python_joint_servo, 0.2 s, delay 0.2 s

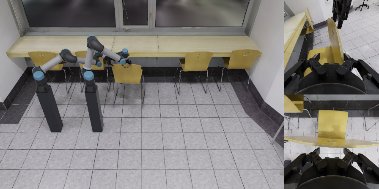R joints -246 -71 113 -139 -74 -64, 417 -727 91, 30 0 -95, -1 -100 0, 85. L joints -241 -21 46 -161 -115 39, 499 -547 77, -6 -77 -63, -94 25 -22, 85. Camera -2283 -935 1819, 77 0 -64, 0 -100 0
right.servo_j([-4.288, -1.242, 1.969, -2.433, -1.290, -1.113])
right.gripper.move(0.085)
left.servo_j([-4.212, -0.363, 0.801, -2.806, -2.010, 0.682])
left.gripper.move(0.085)

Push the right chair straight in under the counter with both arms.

right.servo_j([-4.233, -1.191, 1.901, -2.433, -1.299, -1.050])
left.servo_j([-4.204, -0.339, 0.787, -2.897, -1.894, 0.659])
